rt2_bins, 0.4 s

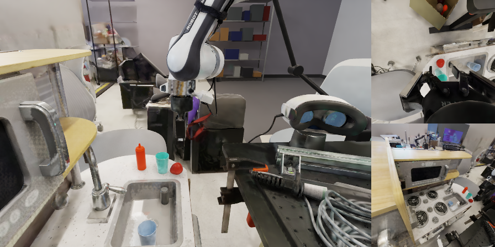R 480 -330 113, -1 15 -99, 9 99 15, 63. Camera 478 283 447, -2 -92 -39, -100 2 0

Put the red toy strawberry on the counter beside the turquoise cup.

0 128 128 128 128 127 128 70
